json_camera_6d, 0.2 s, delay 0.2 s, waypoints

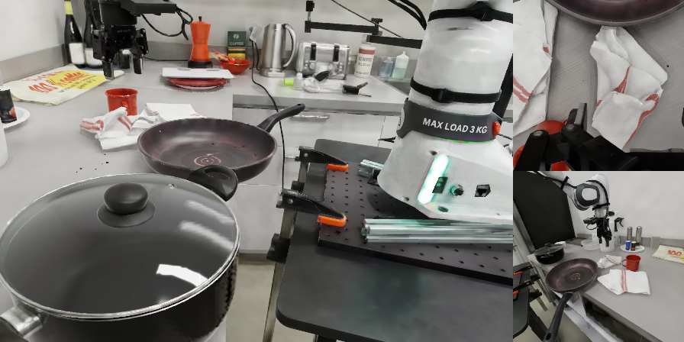R -308 -220 817, -6 90 44, -42 37 -83, 88. Camera 354, 7 -89 -45
{"arm": {"position": [-0.308, -0.220, 0.817], "rotation": [0.906, 0.234, -0.354, -0.419, 0.375, -0.827], "gripper": 0.088}}

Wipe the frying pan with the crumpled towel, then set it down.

{"arm": {"position": [-0.322, -0.173, 0.846], "rotation": [0.904, 0.245, -0.350, -0.421, 0.375, -0.826], "gripper": 0.088}}
